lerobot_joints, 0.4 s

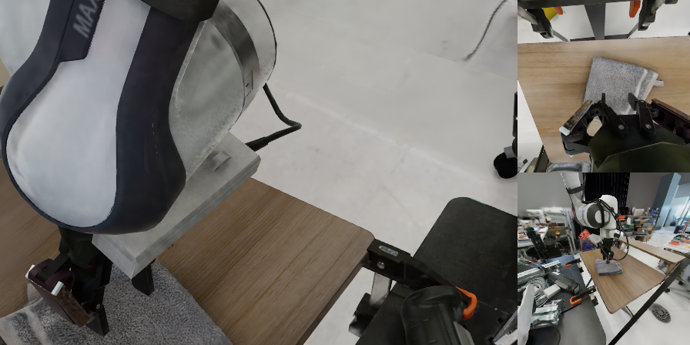R joints 3 30 2 -130 -5 159 11, 521 61 71, -2 1 -100, -1 100 1, 53. Camera 189 321 570, 44 -62 -65, -82 -58 0
{"j1.pos": 3.0, "j2.pos": 30.2, "j3.pos": 2.3, "j4.pos": -129.5, "j5.pos": -5.5, "j6.pos": 158.6, "j7.pos": 10.8, "grip.pos": 59}

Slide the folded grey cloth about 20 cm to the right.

{"j1.pos": 4.2, "j2.pos": 31.4, "j3.pos": 1.3, "j4.pos": -128.4, "j5.pos": -6.3, "j6.pos": 159.5, "j7.pos": 12.0, "grip.pos": 60}
